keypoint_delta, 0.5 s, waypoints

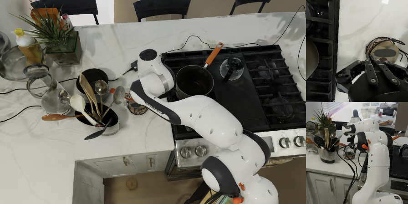R -22 950 512, 0 100 -1, -97 0 -24, 6. Camera 1031, 0 89 46, 100 0 0

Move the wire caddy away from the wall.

R501484499495501500507501504
